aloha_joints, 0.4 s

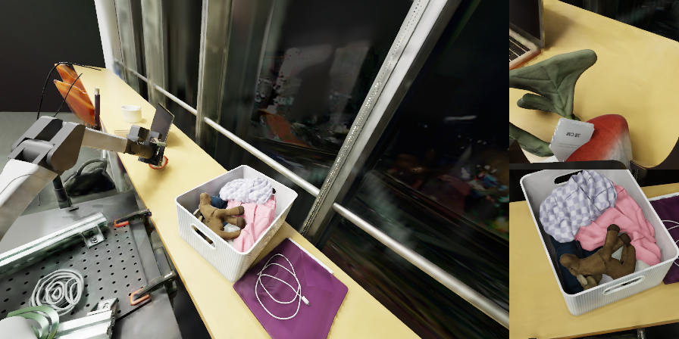R joints 49 146 116 -4 3 2, 435 496 34, 58 59 -56, 71 -70 0, 53. Camera 300 -398 566, 59 65 -49, 80 -56 21
[0.864, 2.556, 2.028, -0.062, 0.058, 0.037, 0.72]

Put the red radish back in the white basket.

[0.864, 2.412, 2.102, -0.280, 0.058, 0.038, 0.17]
